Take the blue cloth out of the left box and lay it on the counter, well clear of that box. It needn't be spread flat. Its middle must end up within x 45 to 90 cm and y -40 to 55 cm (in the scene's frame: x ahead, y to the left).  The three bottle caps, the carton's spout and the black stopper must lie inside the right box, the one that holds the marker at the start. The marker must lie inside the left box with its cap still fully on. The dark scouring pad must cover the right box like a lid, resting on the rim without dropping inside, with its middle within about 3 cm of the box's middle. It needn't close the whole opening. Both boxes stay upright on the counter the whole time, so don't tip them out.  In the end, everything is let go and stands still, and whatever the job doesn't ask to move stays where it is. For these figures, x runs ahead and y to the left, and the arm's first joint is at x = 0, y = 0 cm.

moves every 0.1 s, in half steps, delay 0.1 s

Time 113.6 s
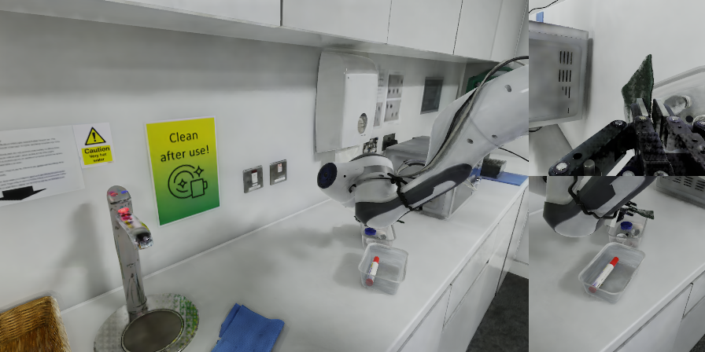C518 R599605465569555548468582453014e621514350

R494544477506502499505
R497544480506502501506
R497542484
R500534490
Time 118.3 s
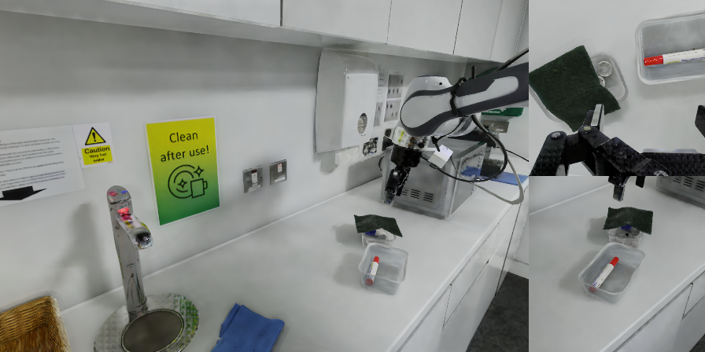C518 R593585445489599508439500421088e646503330

hold
hold
hold
hold
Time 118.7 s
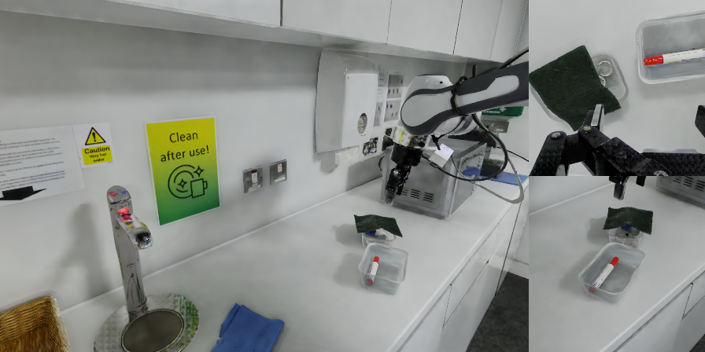C518 R593585445489599508439500421088e646503330

hold
hold
hold
hold
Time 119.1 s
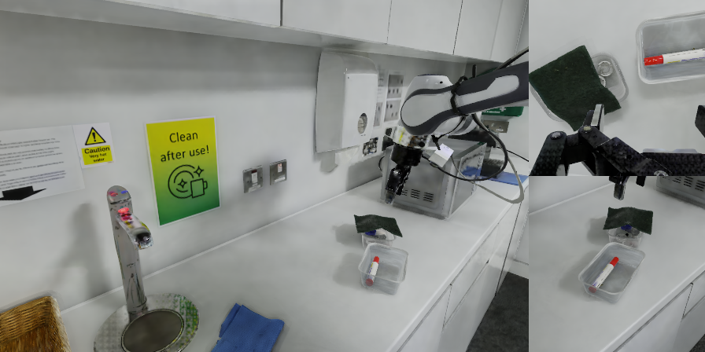C518 R593585445489599508439500421088e646503330

hold
hold
hold
hold
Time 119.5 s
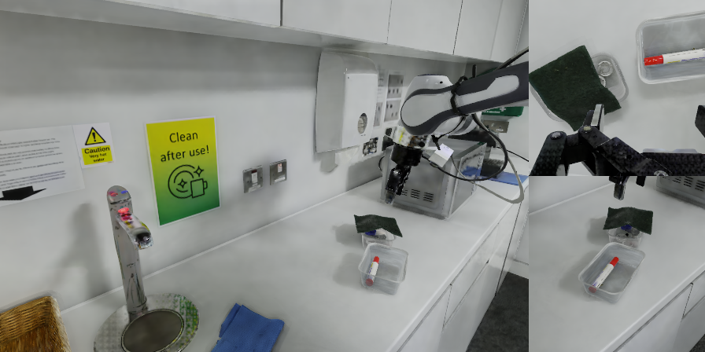C518 R593585445489599508439500421088e646503330

hold
hold
hold
hold
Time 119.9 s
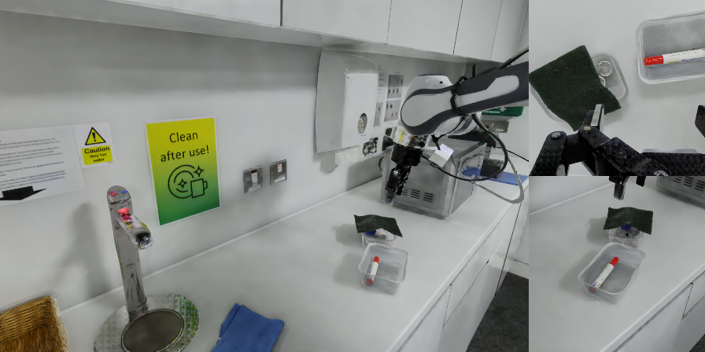C518 R593585445489599508439500421088e646503330

done
